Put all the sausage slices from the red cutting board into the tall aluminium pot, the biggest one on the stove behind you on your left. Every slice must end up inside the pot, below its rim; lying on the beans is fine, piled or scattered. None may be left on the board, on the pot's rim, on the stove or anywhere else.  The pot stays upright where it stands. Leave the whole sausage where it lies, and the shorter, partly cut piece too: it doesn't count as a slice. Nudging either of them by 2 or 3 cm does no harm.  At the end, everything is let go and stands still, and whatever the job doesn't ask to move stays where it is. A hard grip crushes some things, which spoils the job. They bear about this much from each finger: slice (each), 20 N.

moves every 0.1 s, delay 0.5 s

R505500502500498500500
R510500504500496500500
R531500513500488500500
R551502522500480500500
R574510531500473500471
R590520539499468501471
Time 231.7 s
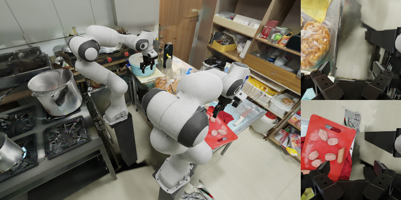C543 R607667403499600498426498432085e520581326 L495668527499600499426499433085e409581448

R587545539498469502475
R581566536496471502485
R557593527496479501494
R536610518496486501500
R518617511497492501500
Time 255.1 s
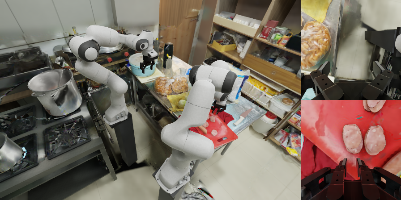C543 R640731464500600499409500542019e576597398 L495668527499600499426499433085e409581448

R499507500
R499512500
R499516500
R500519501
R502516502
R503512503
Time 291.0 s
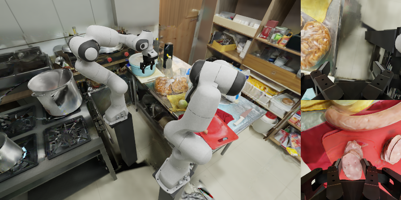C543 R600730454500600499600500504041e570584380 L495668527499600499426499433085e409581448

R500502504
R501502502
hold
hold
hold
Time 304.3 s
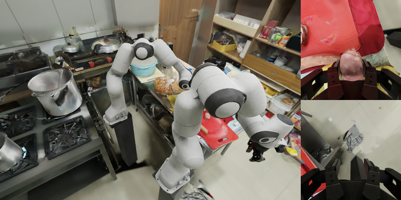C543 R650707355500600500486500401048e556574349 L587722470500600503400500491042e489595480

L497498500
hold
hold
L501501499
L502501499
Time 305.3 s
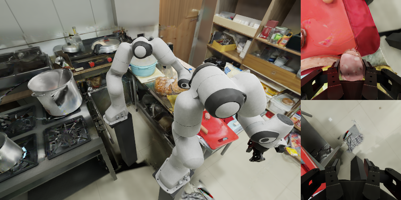C543 R650707355500600500486500401048e556574349 L585720469500600500400500493042e487593480

hold
L500501501
L499500501
L495496505500499501500
L491493509500498501500
L480485519500496500500
L470477526501495500500
L454466538501493500500
L443458545501491500500
L428452555502488500500
L417449562502485500500
L405450568502482501500
L397451571502479501500
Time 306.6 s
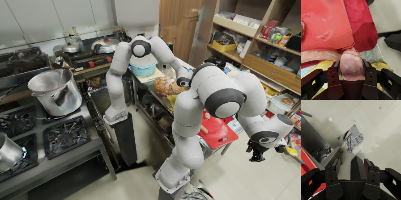C543 R650707355500600500486500401048e556574349 L582718474500600499401500489042e483590481

L392456571502476501500
L390459569501474501500
L389464565501472501500
L390467563500470500500
L390470559500468500500
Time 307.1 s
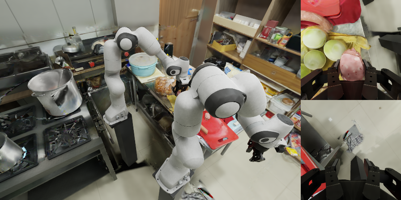C543 R650707355500600500486500401048e556574349 L560703496501600498405500470042e461579478

L390472556500466500500
L388474552501464501500
L387475550501462502500
L385476545502460502500
L385477541501458502500
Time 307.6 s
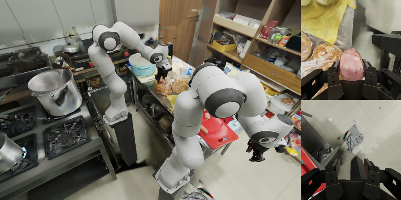C543 R650707355500600500486500401048e556574349 L522690526500600499422500438042e434574467

L383478534501457502500
L381480529500457503500
L379481521500457503500
L379480515499456503500
L378480506498457503500
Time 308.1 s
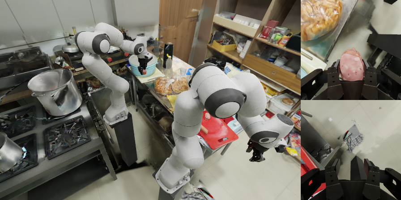C543 R650707355500600500486500401048e556574349 L480681549502600499458500409042e421577453

L377480500498457503500
L377482489498458503500
L377484482497458503500
L379487472496459503500
L380488465495460503500
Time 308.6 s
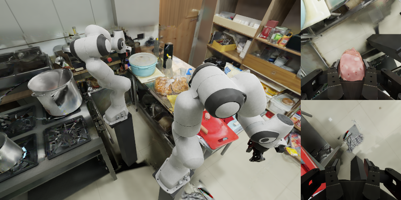C543 R650707355500600500486500401048e556574349 L435675560503600501511501401042e422579444

L383490457495462502500
L384491451495462502500
L386492444494464502500
L388493440494465502500
L389494439493467501500
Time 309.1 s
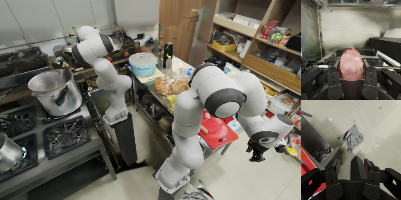C543 R650707355500600500486500401048e556574349 L389670554503600504559502419042e426580442

L388495439493469501500
L389497446493473500500
L389499454494477500500
L393501468493483501500
L396502479491487502500
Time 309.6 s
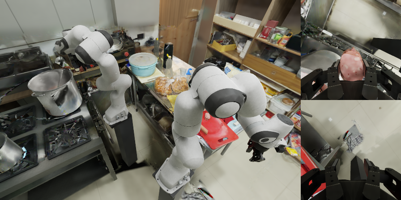C543 R650707355500600500486500401048e556574349 L347667535501600506588502453042e426578447

L408504493490492503500
L419507501488496502500
L439510505488499500500
L454509505490500498500
L471504504493501498500
